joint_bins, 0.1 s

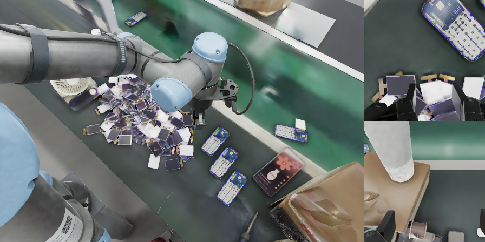R joints -71 -53 -112 -77 81 15, 367 -390 432, 48 -1 -88, 2 -100 2, 88. L joints -89 -99 -120 -55 90 45, 451 205 78, -8 0 -100, -71 -70 6, 42. Camera 145 3 749, 36 31 -88, 65 -76 0

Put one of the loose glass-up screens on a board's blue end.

128 128 128 128 128 128 255 133 130 126 128 131 151 122
